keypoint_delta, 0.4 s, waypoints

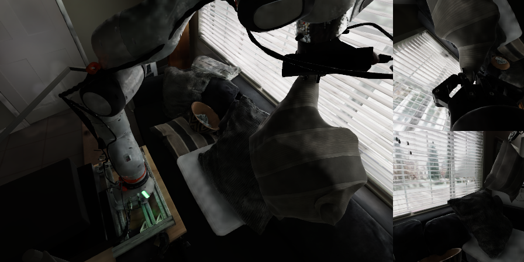R 308 266 445, 42 85 32, -88 29 39, 25. Camera 1257, 0 73 68, 100 0 0

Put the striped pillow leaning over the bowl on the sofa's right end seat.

R531548354491507476536497458
